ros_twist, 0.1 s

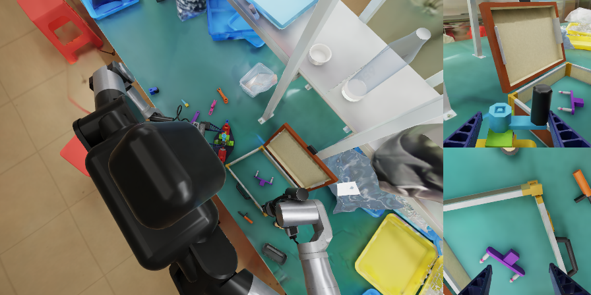R 271 -254 155, 0 0 -100, -96 29 0, 54. L 262 94 153, 72 -69 -1, -69 -72 0, 63. Camera 118 -109 1044, 13 19 -97, 81 -58 0

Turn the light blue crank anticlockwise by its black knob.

right_twist: {linear: {x: 0.000, y: 0.000, z: 0.000}, angular: {x: 0.00, y: 0.00, z: 0.00}}
right_gripper: {position: 0.054}
left_twist: {linear: {x: -0.037, y: 0.035, z: 0.055}, angular: {x: 0.00, y: 0.00, z: 0.00}}
left_gripper: {position: 0.062}
